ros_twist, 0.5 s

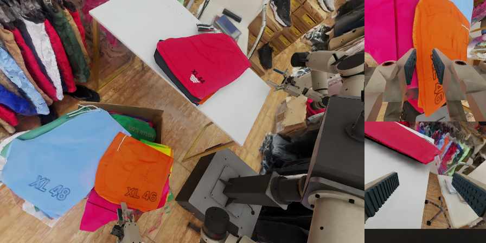R 222 -450 285, 94 1 -34, 13 -93 34, 76. L 404 495 67, 51 -45 -74, 19 -78 60, 24. Camera 516 493 914, -9 -49 -87, -75 -53 38

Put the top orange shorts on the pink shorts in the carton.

right_twist: {linear: {x: 0.000, y: 0.000, z: 0.000}, angular: {x: 0.00, y: 0.00, z: 0.00}}
right_gripper: {position: 0.076}
left_twist: {linear: {x: 0.009, y: -0.012, z: -0.031}, angular: {x: 0.00, y: 0.00, z: 0.00}}
left_gripper: {position: 0.023}
